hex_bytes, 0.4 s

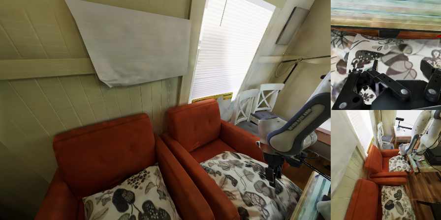R 601 591 272, 19 86 -47, -86 -8 -50, 87. Camera 548, 2 52 86, 100 -3 0

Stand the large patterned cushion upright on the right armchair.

83D7FA87C7FC7FB7F6000
